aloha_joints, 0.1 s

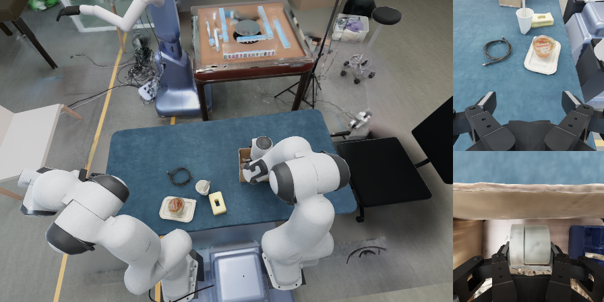R joints -3 10 7 -150 -14 170 -24, 470 -204 69, 18 -1 -98, -8 -100 0, 44. L joints 35 13 20 -116 -29 88 109, 340 527 221, 1 -71 -71, -100 -3 1, 85. Camera -101 -3 1233, 50 -3 -86, -11 -99 -3
[0.609, 0.234, 0.342, -2.025, -0.499, 1.543, 1.901, 1.00, -0.049, 0.175, 0.117, -2.625, -0.236, 2.973, -0.411, 0.52]

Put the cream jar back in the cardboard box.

[0.609, 0.234, 0.342, -2.025, -0.499, 1.543, 1.901, 1.00, 0.010, 0.226, 0.043, -2.613, -0.330, 3.025, -0.335, 0.40]
